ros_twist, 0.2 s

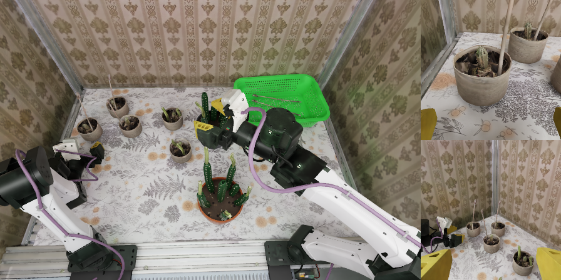R 265 -22 393, 60 80 -5, 80 -60 0, 69. L 381 438 69, 98 2 -20, 4 -100 6, 92. Camera -91 -12 840, 54 -3 -84, -3 -100 2

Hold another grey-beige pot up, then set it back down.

right_twist: {linear: {x: 0.000, y: 0.000, z: 0.000}, angular: {x: 0.00, y: 0.00, z: 0.00}}
right_gripper: {position: 0.070}
left_twist: {linear: {x: 0.008, y: 0.028, z: 0.001}, angular: {x: 0.02, y: -0.02, z: 0.06}}
left_gripper: {position: 0.093}
